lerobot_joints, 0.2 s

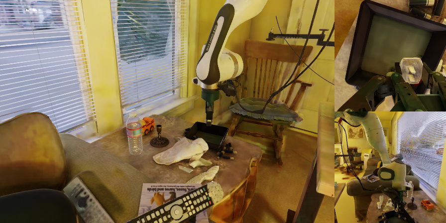R joints 18 49 -15 -119 34 164 -48, 533 -26 113, -1 -3 -100, -41 91 -2, 34. Camera 203 788 544, 52 -75 -40, -83 -56 -1
{"j1.pos": 17.5, "j2.pos": 49.3, "j3.pos": -15.3, "j4.pos": -119.0, "j5.pos": 33.6, "j6.pos": 163.6, "j7.pos": -48.5, "grip.pos": 38}

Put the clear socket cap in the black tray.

{"j1.pos": 11.5, "j2.pos": 49.4, "j3.pos": -9.8, "j4.pos": -122.6, "j5.pos": 37.2, "j6.pos": 168.9, "j7.pos": -52.8, "grip.pos": 0}
